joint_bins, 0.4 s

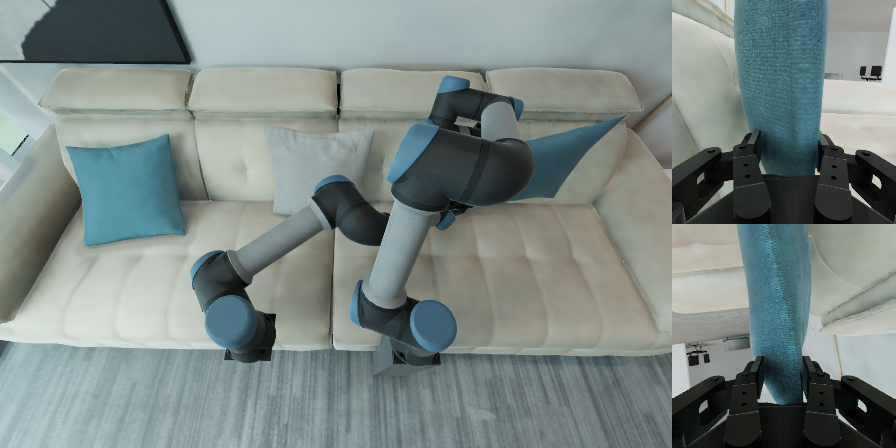R joints -201 -65 83 13 -214 36, 555 -532 822, 16 -95 -29, 98 12 15, 32. L joints 124 -10 39 -30 -243 178, 563 -555 503, 11 -99 2, -99 -11 2, 41. Camera -158 -14 1501, 51 1 -86, 2 -100 0

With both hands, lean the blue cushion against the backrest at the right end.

133 183 56 186 142 133 0 130 146 97 150 139 97 17
